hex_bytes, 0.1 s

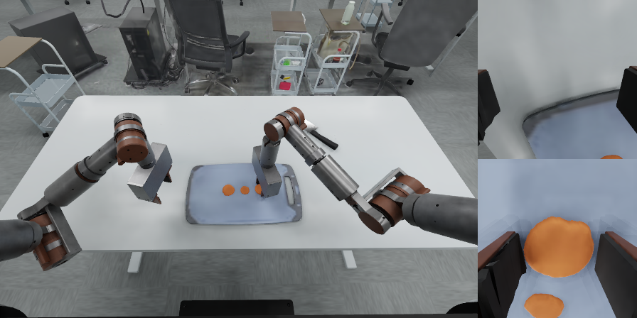R 89 699 405, -1 100 0, 25 1 -97, 44. L -239 637 359, 0 100 0, 22 0 97, 71. Base. Head 0 53. Camera 724, 1 80 60, 100 -1 0

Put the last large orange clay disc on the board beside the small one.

8008008008008008006D2800800800800800800000800800800800800
